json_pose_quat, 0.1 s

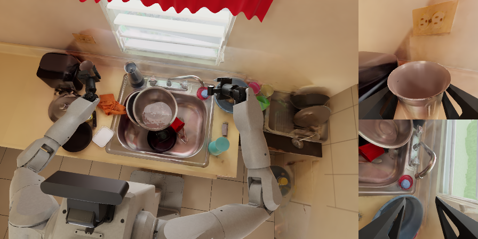R 674 -326 381, 46 50 -74, 81 11 58, 63. L 760 456 253, 94 35 1, 35 -94 -4, 72. Camera 198 -197 1304, 28 4 -96, 14 -99 0
{"right": {"position": [0.674, -0.326, 0.381], "rotation": [0.035, 0.562, 0.743, 0.362], "gripper": 0.063}, "left": {"position": [0.760, 0.456, 0.253], "rotation": [0.141, -0.696, -0.111, -0.696], "gripper": 0.072}}

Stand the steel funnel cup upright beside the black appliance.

{"right": {"position": [0.675, -0.325, 0.381], "gripper": 0.062}, "left": {"position": [0.761, 0.458, 0.243], "rotation": [0.143, -0.695, -0.113, -0.696], "gripper": 0.055}}
